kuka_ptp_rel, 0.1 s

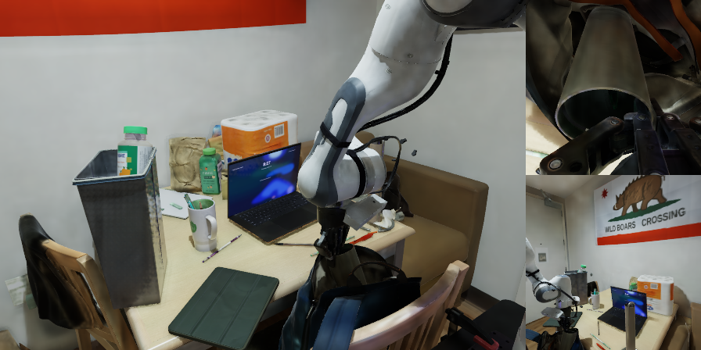R joints 23 17 -20 -143 12 157 -25, 461 2 85, -2 0 -100, -27 96 0, 8. Camera -93 531 621, 80 -48 -36, -53 -85 -4

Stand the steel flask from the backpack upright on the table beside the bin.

PTP_REL {A1 0.31, A2 -0.68, A3 -0.36, A4 0.41, A5 -0.76, A6 -1.03, A7 0.62}
GRIP(0.2)
